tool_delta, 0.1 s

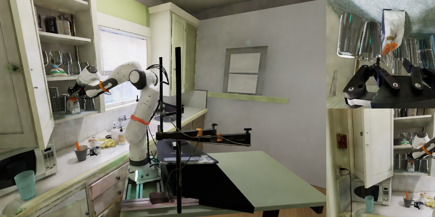R -707 186 1307, -67 55 50, -60 1 -80, 66. Camera 715, 0 23 97, 100 0 0

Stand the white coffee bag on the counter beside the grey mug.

R495502512500497502501
